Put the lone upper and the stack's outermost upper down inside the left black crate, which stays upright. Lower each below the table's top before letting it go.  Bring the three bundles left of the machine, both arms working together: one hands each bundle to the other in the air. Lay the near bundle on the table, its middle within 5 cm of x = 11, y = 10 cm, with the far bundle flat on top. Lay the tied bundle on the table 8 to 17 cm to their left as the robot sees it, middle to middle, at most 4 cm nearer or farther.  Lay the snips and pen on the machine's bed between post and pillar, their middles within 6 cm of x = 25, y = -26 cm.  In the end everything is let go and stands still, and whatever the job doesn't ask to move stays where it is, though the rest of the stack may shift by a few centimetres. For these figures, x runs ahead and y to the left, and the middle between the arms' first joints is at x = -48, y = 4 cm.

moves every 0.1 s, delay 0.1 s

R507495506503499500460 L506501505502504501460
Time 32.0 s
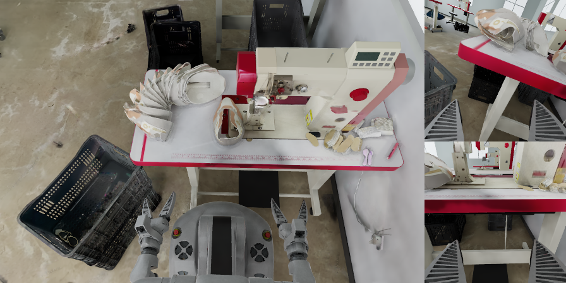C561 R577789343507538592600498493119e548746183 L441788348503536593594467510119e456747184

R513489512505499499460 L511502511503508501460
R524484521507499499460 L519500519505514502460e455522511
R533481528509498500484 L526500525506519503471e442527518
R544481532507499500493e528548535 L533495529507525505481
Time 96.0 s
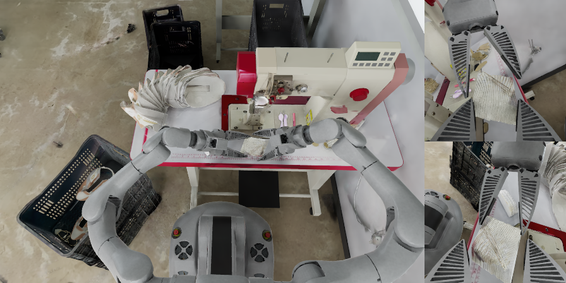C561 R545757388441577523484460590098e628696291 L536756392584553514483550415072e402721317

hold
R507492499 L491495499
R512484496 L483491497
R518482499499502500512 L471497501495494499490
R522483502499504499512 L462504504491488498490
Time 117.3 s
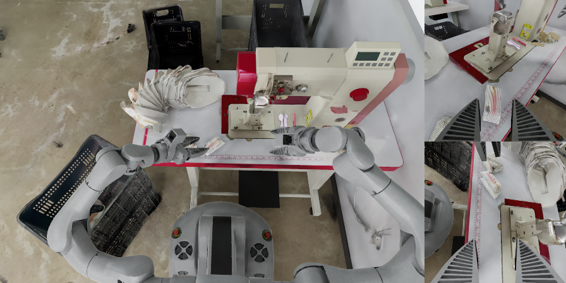C561 R557735382465583544503454589067e631690282 L489752392563563546562495421055e384715292

hold
hold
hold
hold
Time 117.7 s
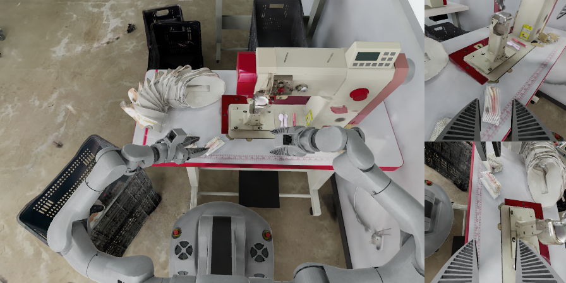C561 R557735382465583544503454589067e631690282 L489752392563562546562495421055e384715292

hold
hold
hold
hold
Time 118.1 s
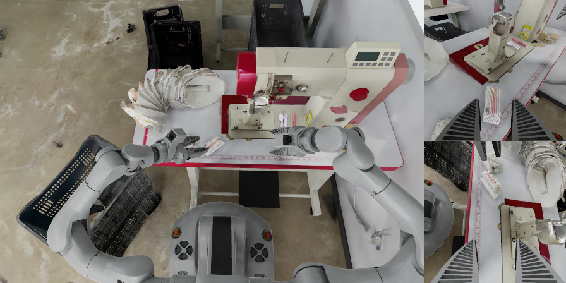C561 R557735382465583544503454589067e631690282 L489752392563562546562495421055e384714292

hold
hold
hold
hold
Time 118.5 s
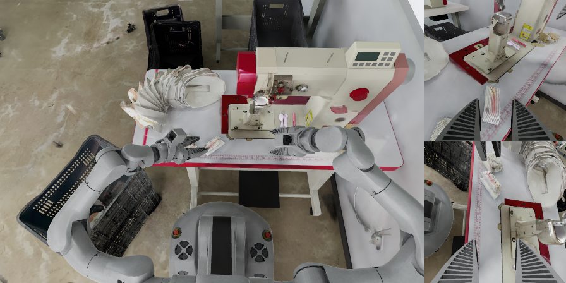C561 R557735382465583544503454589067e631690282 L489752392563562546562495421055e384714292

hold
hold
hold
hold
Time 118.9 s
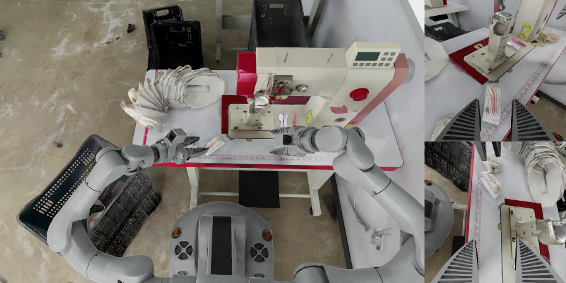C561 R557735382465583544503454589067e631690282 L489752392563562546562495421055e384714292

done
